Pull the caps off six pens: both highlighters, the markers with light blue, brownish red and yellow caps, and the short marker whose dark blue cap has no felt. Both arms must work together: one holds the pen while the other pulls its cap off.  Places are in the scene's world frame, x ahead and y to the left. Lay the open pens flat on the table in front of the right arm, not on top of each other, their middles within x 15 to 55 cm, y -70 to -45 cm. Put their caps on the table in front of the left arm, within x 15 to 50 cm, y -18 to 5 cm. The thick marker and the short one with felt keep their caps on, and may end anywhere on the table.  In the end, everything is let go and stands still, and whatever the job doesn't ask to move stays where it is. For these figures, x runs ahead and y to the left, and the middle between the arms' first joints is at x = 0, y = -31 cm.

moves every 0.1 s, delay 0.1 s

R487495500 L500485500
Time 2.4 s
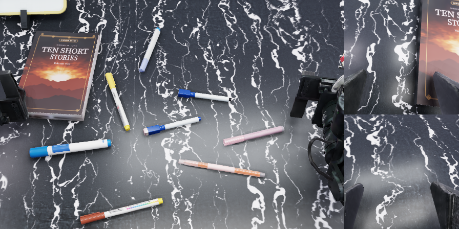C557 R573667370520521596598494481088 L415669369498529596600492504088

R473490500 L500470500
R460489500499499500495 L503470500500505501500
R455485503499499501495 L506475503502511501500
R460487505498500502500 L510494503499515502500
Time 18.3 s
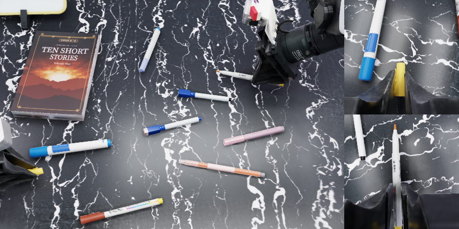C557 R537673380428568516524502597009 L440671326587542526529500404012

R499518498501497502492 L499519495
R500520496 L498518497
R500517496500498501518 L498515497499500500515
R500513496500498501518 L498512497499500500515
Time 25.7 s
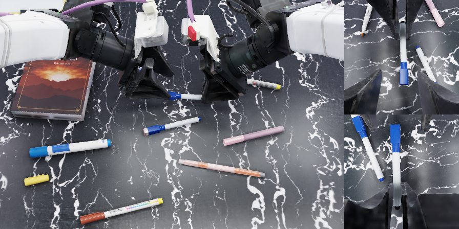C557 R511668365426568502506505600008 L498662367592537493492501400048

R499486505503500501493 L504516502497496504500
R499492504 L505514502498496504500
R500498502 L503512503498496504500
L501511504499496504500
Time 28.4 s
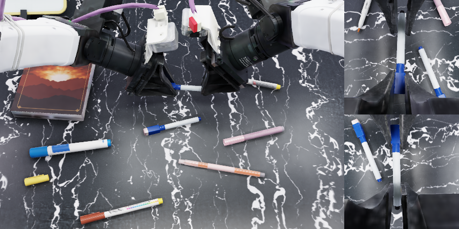C557 R510664367426567504507501600008 L500666367591541495496498400011

L500498500501500500490
L500498500501500500490
R503501498500501499493 L497498501500499501490
R506501498500502498493 L494498501500498502490
R510501498499503496493 L490498502500496503490
R513502497499505494493 L487498502500495504490
R517502497499506492493 L485498501499494505490
R521502497499507491493 L482498502499493505490
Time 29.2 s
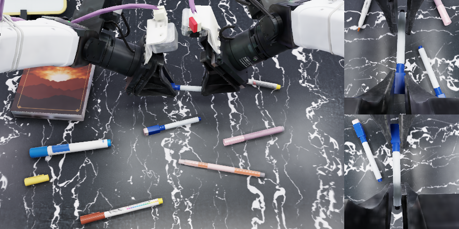C557 R510664367426567504506502600008 L500666367591542496497498400011

R525503496498509489493 L479498503498492506490
R528502496499510488493 L477496504498492506490
R533501496499511487493 L472495506497491506490
R532499494499509489493 L472494505498493505490
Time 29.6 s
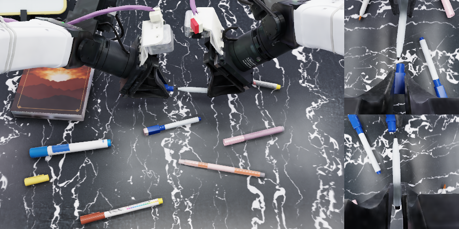C557 R514666367430572506511502599008 L496667367589546500501497400011

R529497494499506493493 L464496500499491504490
R527496496499504497493 L455499495499490503490
R525496498 L451500492500489502490
R521496503501501500493 L451496495503489500490
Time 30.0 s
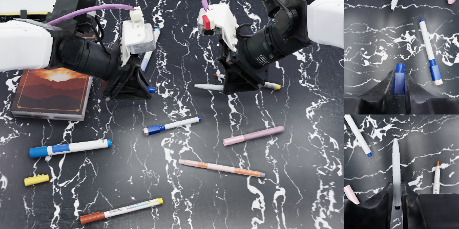C557 R522666369435575510519503598008 L486667365587548505510493401011

R515495506 L453493497505490499490
R510495510501498502493 L456493497506491499490
R508495514501498503493 L456492497506491499490
R507498514500498504493 L456492495506492499490
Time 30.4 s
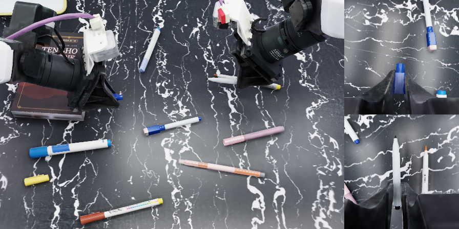C557 R528665373436576513521501598008 L472667362586549515522493403011

R507501511499498504493 L458493494505492498490
R506500511499498504493 L457493492505493498490
R505498513500498505493 L458494489504493497490
R504497513500498505493 L459495487503494497490
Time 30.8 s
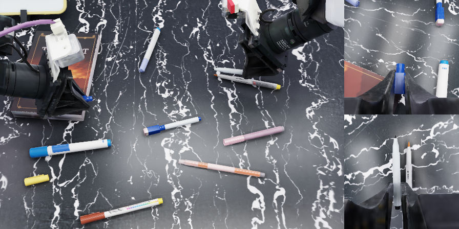C557 R531666379435574514522500598008 L458666360583549527533496406011

R505498513499498505493 L459496485502494497490
R505498513499498505493 L459496484501494497490
R505498512499498505493 L461497482501495497490
R505499511499498505493 L460498481500495497490
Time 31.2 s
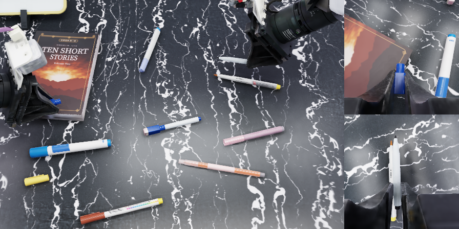C557 R534666385433572516522500597008 L444665358580547537543499410011

R505498511499498505493 L461498480500495497490
R504498512499498505493 L463498479500495496490
R504501511499498505493 L464498478500494496490
R503504509499498505493 L465497479501493495490
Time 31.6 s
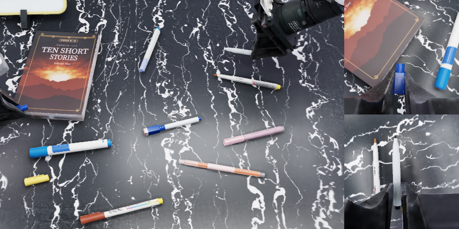C557 R537666391431571517523500597008 L430665354576547546552500414011

R501510504499498506493 L472506481501491495490
R499514499499499506493 L478515483501490495490
R496518497500499505493 L491521487501494495490
R495521497500498505493 L497520496503498497490
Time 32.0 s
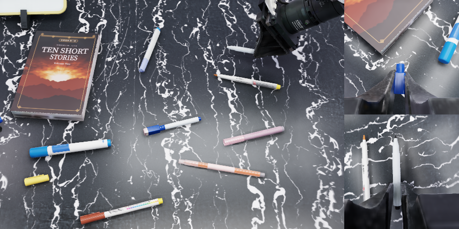C557 R539669394429569516523501597008 L420669348571546553561497421011

R495524495499498504493 L499516504504500498490
R495524495499498503493 L500517504503501498490
R496523494499499503493 L500516503503501497490
R496520494500499503493 L501515502503501497490
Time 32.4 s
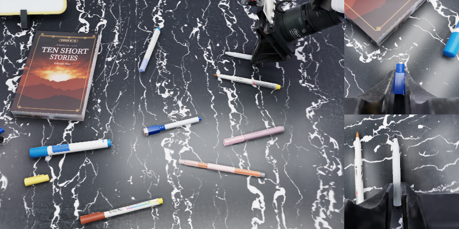C557 R538675394429568516523501597008 L419675348570545555563498422011

R496516495500499503519 L501512501503501497516
R496514494500499503519 L501512499501500498516
R496489493498499502517 L500488497498500499514
R497464491497499502500 L498464496497499500500
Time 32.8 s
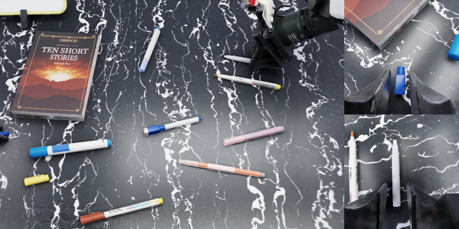C557 R538677395428567518523499597025 L420676350572540556561500421025

R498465491497499501500 L498465495496499500500
R497468493 L497470498
R497477492 L499489496496499499500
R498482491 L501503493493499498500
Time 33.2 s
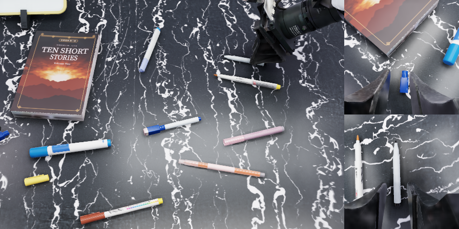C557 R538673395428567516523501597026 L419666350571541558561505421026

R498482494 L499503495495499498500
R497481495 L499502497496499499500
R497482497503499501500 L498502498496500499500
R498486498 L497501500
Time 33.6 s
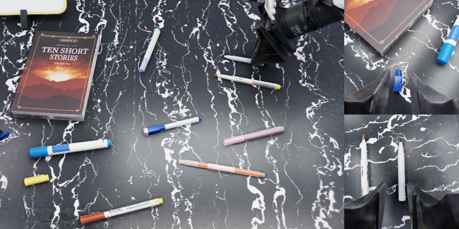C557 R538671394428567515523503597026 L420667348572542556562500421026

R498495498 L497500501
R498503497 L498499501
R498507497
R499507497 L499498502
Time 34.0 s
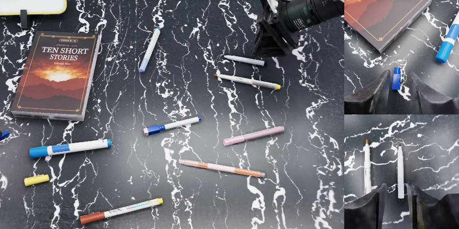C557 R538666394427566517522500597026 L420667348572543555562496422026

R499507497 L499498502
R499507497 L499498502
R499507498
R499506499
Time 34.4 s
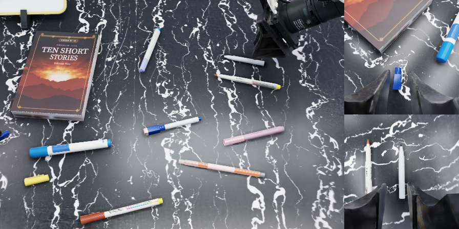C557 R538667393427566516522500598026 L419667348572543555562497421026

R500505500
R500505500
R501504500
R501499491499497500500 L514494497501503500505
R501493483499493500500 L528489494501506500505
R501489476499491500500 L537485492501508500500
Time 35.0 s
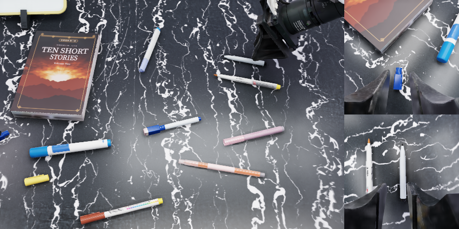C557 R538667393427566515521501598026 L420666349572543555561499421028

R501489470499489500500 L547491488499509499505
R502488466500489500500 L549501485496508498500
R503486464501489501500 L549508484494507498500
R503483464503489501505 L548509486495506498505
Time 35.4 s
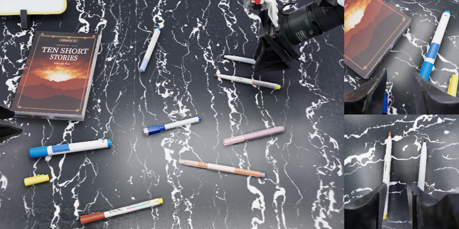C557 R538669384426567505511505599026 L433661346577542548552502414034

R503482466504488501505 L546506490497506499500
R504483467504489501500 L545505491498505499500
R504485467503489501500 L545504492498505499505
R504487465502489501500 L545505492498505499500
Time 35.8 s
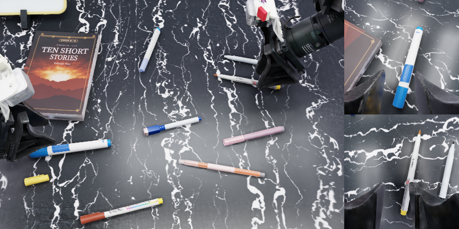C557 R538668375425566498500503600030 L447662342582543538542500409040

R504487465502489501500 L544504493498505499500
R504487465502489501500 L545504493499505499500
R504487464502488501500 L545504493499504499500
R504487465502489500500 L545507492498504500500
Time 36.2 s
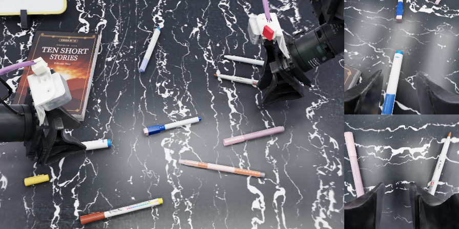C557 R539668365425566490489503599030 L462662340585543530533500406043

R505488465502489500506 L543507493498504500509
R505488467502490500506 L539507495498503500509
R505489471502491500500 L534503498500502499506
R505490474501492499500 L530499501501501498500
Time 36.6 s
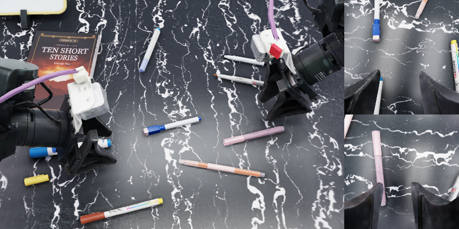C557 R539667356426565483479501598036 L474664336587545521525498403052

R505491479501494498500 L525495504502501498500
R505496485500496498500 L518493507503500498500
R505501489500497498500 L512494508503499498500
R505504492500498497500 L508495506503498498500
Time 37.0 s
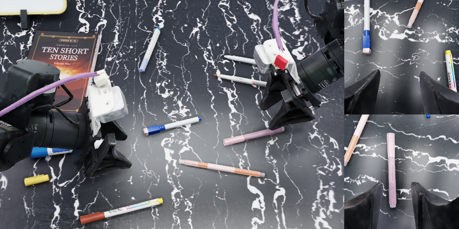C557 R539667352426564480474500597036 L480665335587545518522497403052

R505505494500499497500 L507497504502498498500
R505506497 L506497504502499498500
R505507499501499497500 L506497503
R505509499501499497500 L505498502
